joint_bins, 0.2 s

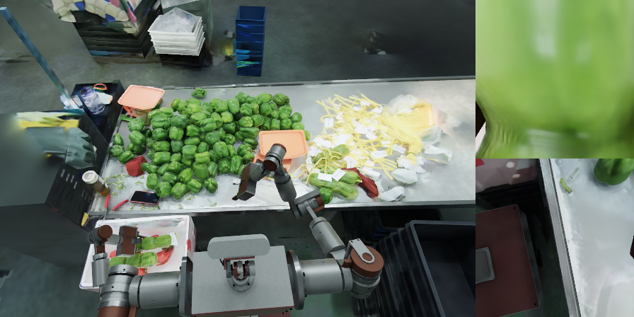R joints 159 -100 -109 -86 49 125 -19, 431 -8 283, 11 47 -87, 97 -23 0, 83. L joints -80 -67 71 -106 -59 100 96, 322 531 -73, 10 -53 -84, -99 0 -12, 56. Camera -134 -2 1368, 57 -2 -82, -7 -100 -3

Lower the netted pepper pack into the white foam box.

128 128 128 128 128 128 128 255 127 128 129 133 129 125 132 46
